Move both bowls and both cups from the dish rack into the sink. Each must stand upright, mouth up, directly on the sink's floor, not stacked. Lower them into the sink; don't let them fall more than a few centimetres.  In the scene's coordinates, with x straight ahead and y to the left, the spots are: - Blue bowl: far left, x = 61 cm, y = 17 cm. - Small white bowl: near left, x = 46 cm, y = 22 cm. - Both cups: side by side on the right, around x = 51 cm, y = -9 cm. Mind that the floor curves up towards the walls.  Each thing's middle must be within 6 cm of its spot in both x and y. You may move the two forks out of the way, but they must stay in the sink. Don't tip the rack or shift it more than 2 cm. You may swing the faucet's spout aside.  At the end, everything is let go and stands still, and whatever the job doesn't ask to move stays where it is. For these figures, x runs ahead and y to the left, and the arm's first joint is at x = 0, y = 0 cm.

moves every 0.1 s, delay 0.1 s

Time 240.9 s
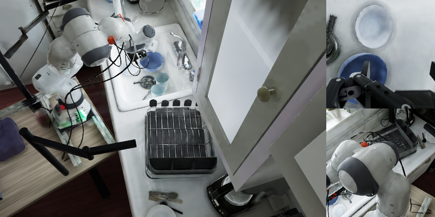C558 R452792536469584544453446570088e423666429

done
